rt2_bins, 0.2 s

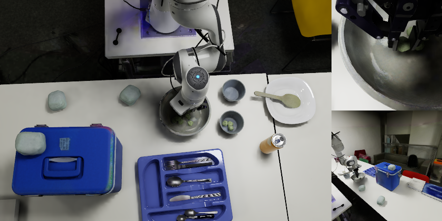R 436 94 58, 0 0 -100, -11 -99 0, 24. Camera 789 0 1248, -28 0 -96, 1 100 -1

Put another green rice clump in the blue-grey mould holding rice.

0 130 129 145 128 128 128 187
